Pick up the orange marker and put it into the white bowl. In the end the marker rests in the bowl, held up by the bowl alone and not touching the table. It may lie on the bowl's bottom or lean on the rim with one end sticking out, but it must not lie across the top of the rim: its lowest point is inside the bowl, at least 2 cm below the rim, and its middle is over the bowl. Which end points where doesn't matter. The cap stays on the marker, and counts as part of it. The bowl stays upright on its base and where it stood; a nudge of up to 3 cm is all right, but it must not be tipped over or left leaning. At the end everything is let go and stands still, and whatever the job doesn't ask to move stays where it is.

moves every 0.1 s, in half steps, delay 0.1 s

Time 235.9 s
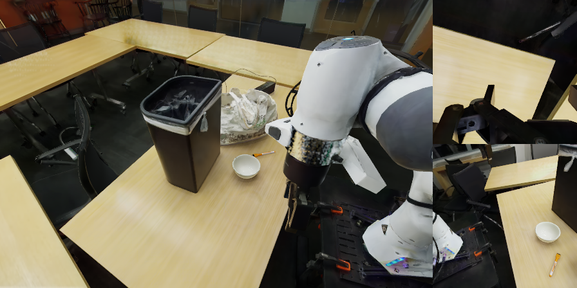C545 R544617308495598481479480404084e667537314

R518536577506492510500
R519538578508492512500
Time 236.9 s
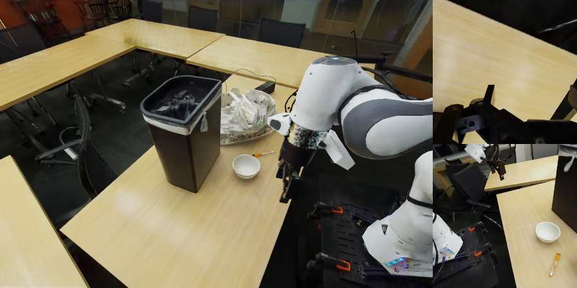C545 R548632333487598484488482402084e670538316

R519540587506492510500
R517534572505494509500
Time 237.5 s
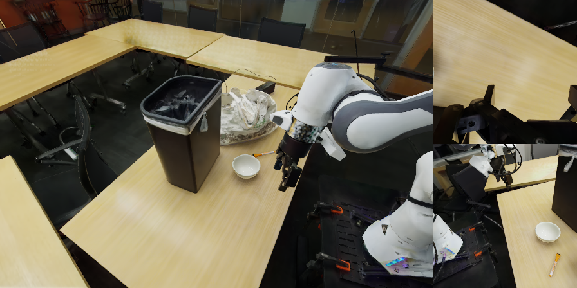C545 R551641348480597485493484402084e669537318

R514542578507492508500
R512542579507492508500
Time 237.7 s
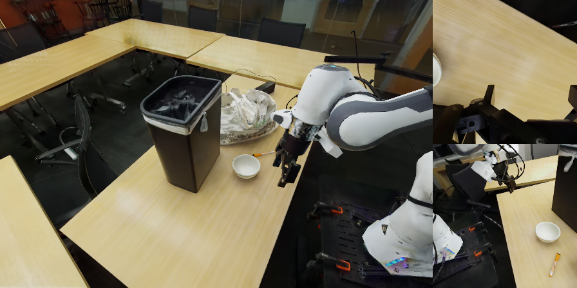C545 R552644353479597486495484401084e668537319

R513546589508492509500
R511538575505492506500
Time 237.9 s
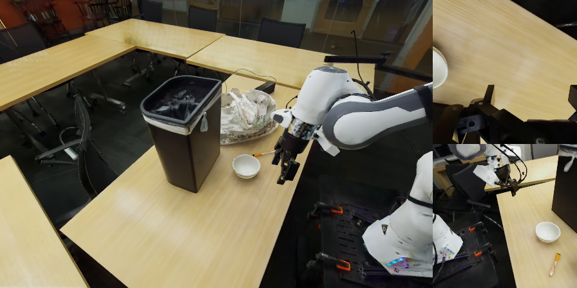C545 R552647358477596486497485401084e667537320

R513540576505492506500
R511542577505492509500
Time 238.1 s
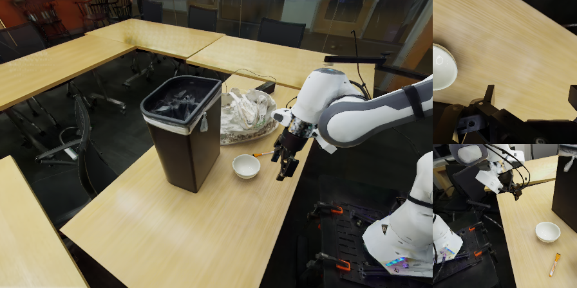C545 R554650363477596487499486401084e665536321

R510548586506492510500
R509540572502494509500
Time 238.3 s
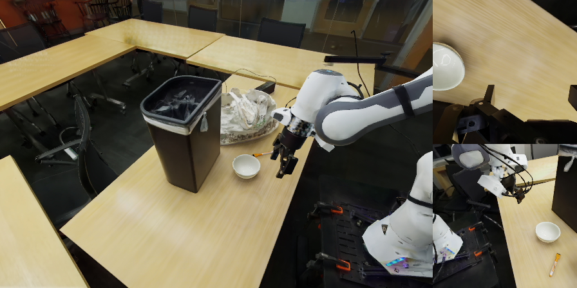C545 R554652368475596488501488401084e662536323

R509542572502494509500
R506542574502492509500
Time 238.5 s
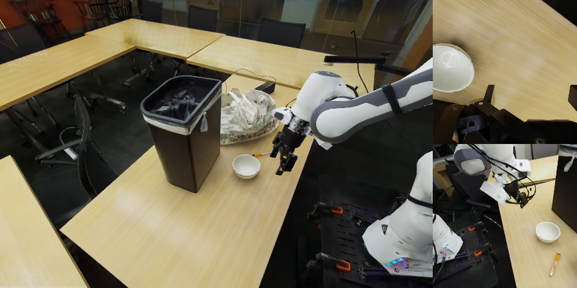C545 R556656373474596488502488401084e660536325

R503546584503492510500
R500536571505492509500
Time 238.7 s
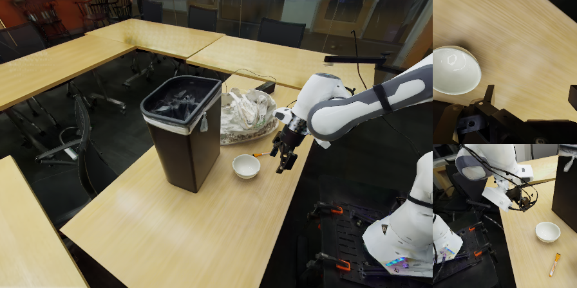C545 R557659378471595488504488401084e657536326

R498538575507492508500
R497540579507492508500
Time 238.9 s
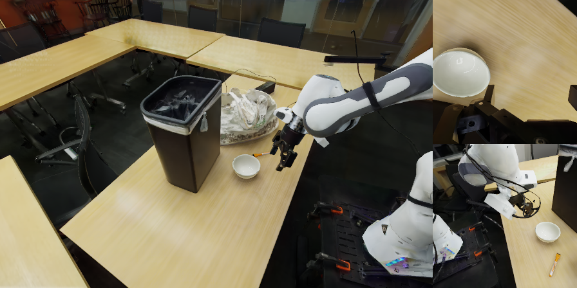C545 R558662383470595488505489401084e654536328

R498546586505492509500
R498538575505494506500
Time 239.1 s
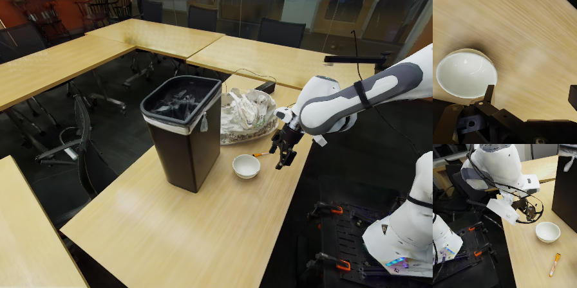C545 R559665387468594488507490401084e650536330

R499542579505492506500
R498544584507492508500
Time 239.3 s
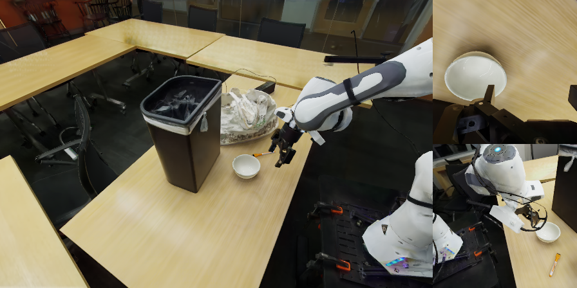C545 R560668392467594488509490401084e645537332

R499548591508490509500
R498540578505492506500
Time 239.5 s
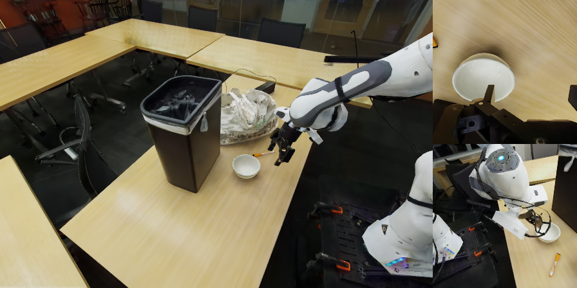C545 R560671397464593488510492401084e640538333

R501544578505492506500
R501548581504492507500
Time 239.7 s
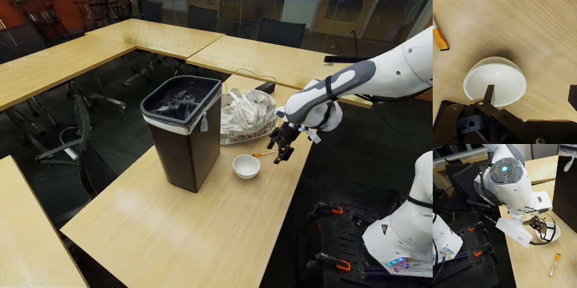C545 R561674402463592489512493401084e634539335

R503552590505490509500
R505542577502492506500
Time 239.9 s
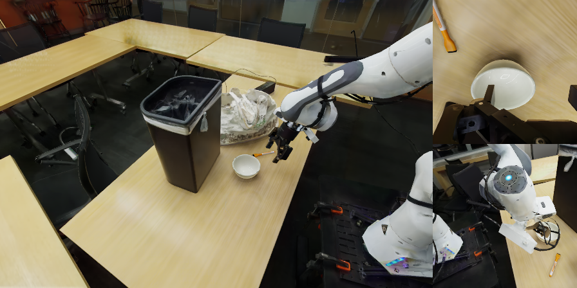C545 R561678407462592490514495401084e629541337

R504548578502492506500
R499550579502492509500
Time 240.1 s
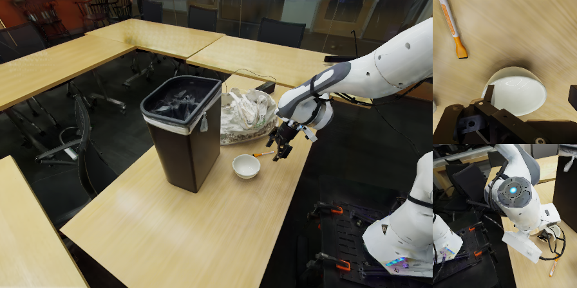C545 R563681412461592490515495401084e624543339

R496556585503490510500
R497548571502492509500
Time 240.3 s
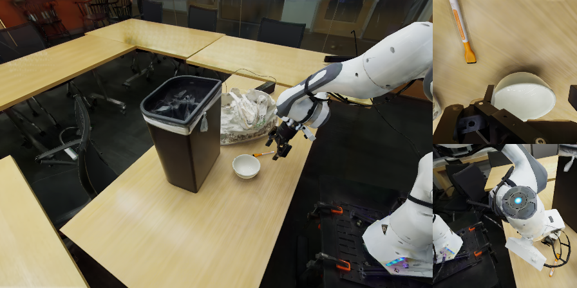C545 R563684416460591490517497401084e619546342

R497554571502492509500
R494558573503492510500
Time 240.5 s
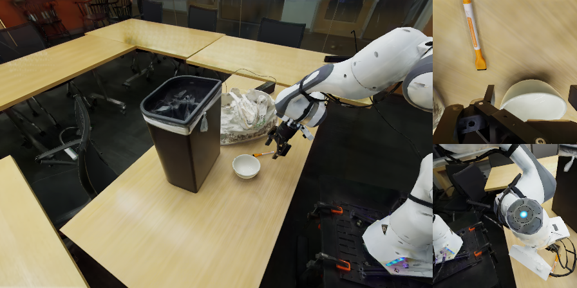C545 R565688421459591490518497402084e615549346

R494562576503490513500
R495552568503492510500
